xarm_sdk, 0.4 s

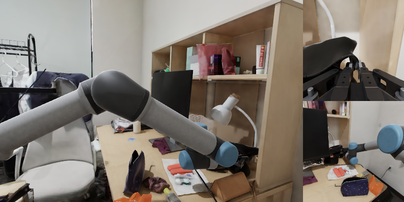R 958 -156 95, 93 -35 -5, -35 -94 0, 8. Camera 223 -489 431, 55 82 -12, 83 -55 3
arm.set_servo_cartesian([957.9, -155.9, 95.0, 177.1, -87.0, -17.8])
arm.set_gripper_position(81)

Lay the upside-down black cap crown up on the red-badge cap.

arm.set_servo_cartesian([953.9, -149.6, 78.9, 160.9, -80.9, -6.4])
arm.set_gripper_position(2)
